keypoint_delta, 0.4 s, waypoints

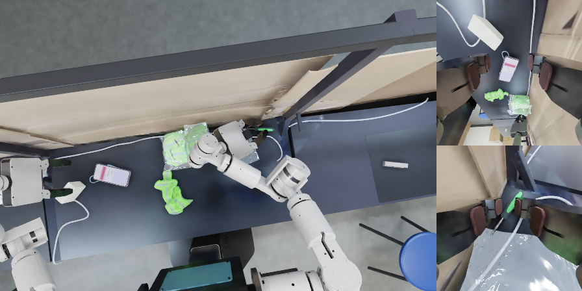R 208 1428 189, 64 68 35, 46 2 -89, 40. L -612 1262 -34, 21 98 3, -5 -2 100, 102. Camera 1446, 0 100 8, 100 0 0

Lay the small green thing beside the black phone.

R512501501503499494498499502 L500500500501500495500500504
